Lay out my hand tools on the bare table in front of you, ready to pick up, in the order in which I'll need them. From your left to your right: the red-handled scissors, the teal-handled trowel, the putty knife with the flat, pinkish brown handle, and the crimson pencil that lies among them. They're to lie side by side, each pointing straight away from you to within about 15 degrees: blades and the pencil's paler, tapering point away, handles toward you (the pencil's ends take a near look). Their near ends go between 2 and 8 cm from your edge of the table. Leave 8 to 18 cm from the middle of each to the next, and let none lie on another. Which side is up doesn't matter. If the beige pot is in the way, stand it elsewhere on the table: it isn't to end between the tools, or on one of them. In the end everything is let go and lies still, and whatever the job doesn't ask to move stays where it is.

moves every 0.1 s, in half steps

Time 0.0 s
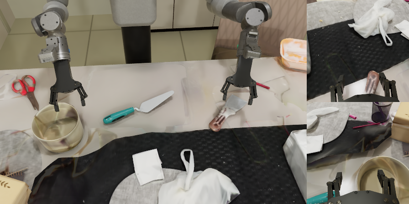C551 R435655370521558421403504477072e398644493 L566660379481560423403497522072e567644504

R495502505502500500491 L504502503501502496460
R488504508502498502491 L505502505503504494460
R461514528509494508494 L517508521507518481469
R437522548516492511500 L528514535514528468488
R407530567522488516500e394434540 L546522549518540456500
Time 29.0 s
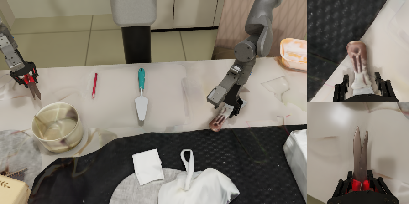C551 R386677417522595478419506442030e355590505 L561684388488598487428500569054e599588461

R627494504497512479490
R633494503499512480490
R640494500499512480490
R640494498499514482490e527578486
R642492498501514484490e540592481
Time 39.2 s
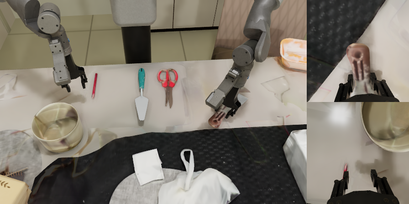C551 R430669403508599487404504473045e360586455 L561686389488599489427499569037e599587459

L482426501496514497490
L462444508497526495490
L428472528501546494490
L404488538501562492490
L384496549503572492490
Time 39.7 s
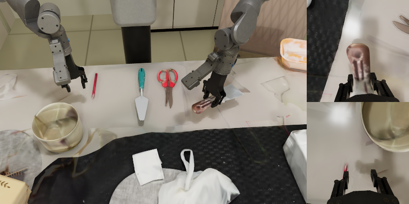C551 R430669403508599487404504473045e360586455 L545677394490599492457502590037e596580456

L382496551501576492490
L382498551503578492490
L381498553503578494490
L384496551503578496490
L384496551505578497490
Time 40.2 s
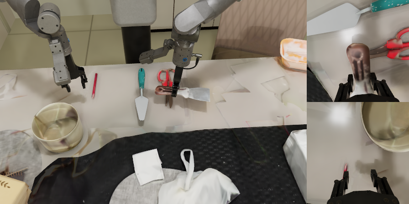C551 R430669403508599487404504473045e360586455 L515677407492600502525501597037e582574440

L384498549505578497490
L384498549504578499490
L386498547506576501490e407504449
L386498547506576501490e402510457
L380500548505576505490
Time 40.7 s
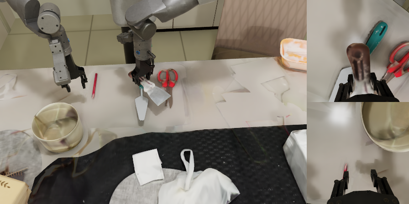C551 R430669403508599487404504473045e360586455 L486677420496599511582497557037e559573427

L380498548507576507490
L396500541507566505490
L407502535505558507490
L439520522503536505490
L465536512502518502490
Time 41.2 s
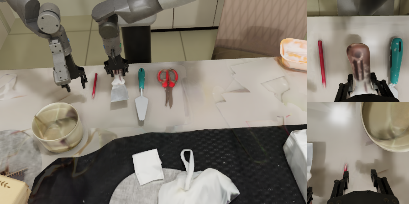C551 R430669403508599487404504473045e360586455 L465678429498598517599500512037e538576422

L487550504500508500490
L498556502
L502548500
L502536500e502538502
L500520500e506530503
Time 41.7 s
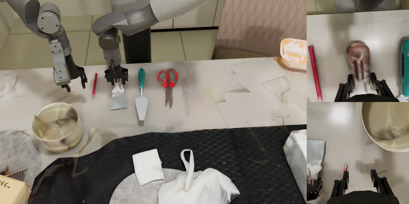C551 R430669403508599487404504473045e360586455 L464690430499599517600500508037e534584422

L497510504
hold
hold
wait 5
L500498498500500500517
L500496498500500500517
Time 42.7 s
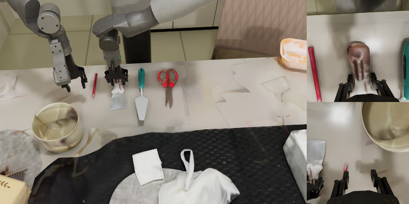C551 R430669403508599487404504473045e360586455 L463691430499598517600500509043e535586423

L500490500500500500515
L502482500
L502454500
L502430498
L513424494498498502500
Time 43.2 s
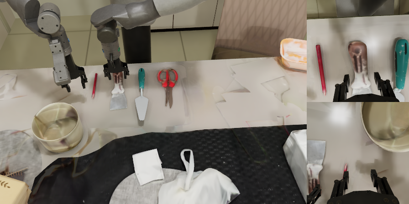C551 R430669403508599487404504473045e360586455 L464683430499598518600499509052e537581422

L526432492
L563456489498494500500
L590476487496490497500
L618488484496488497500
L628492486496488497500e604454534
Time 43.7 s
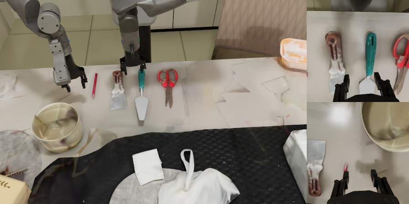C551 R430669403508599487404504473045e360586455 L484672427498599515599499517052e557572426

L635492485496488497500e604452546
L634490487496488497500
L634490487496486497500
L632490486496486497500
L630490488496486497500
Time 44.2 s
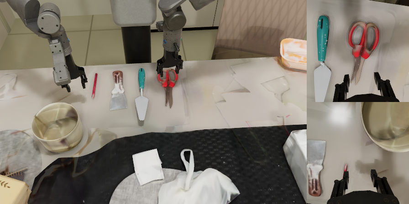C551 R430669403508599487404504473045e360586455 L517670422499599511596498527052e582564441

L628492488496486497500
L607494490498490500500
L588494493498490500500
L556496495498494500500
L529498499e520514526
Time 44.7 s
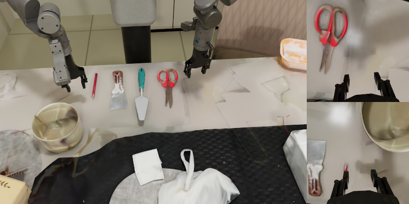C551 R430669403508599487404504473045e360586455 L539669420499600508594498534052e596564457

L510498502e510514510
hold
hold
hold
hold
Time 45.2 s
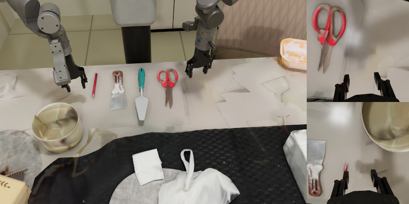C551 R430669403508599487404504473045e360586455 L540669420499600508594498534052e597566459

hold
hold
hold
hold
hold
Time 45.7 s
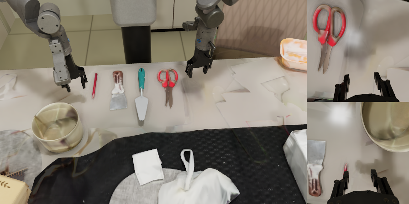C551 R430669403508599487404504473045e360586455 L540669420499600508594498534052e597566459

hold
hold
hold
hold
hold
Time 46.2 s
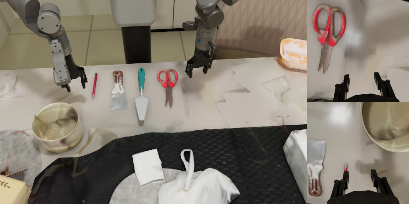C551 R430669403508599487404504473045e360586455 L540669420499600508594498534052e597566459

done
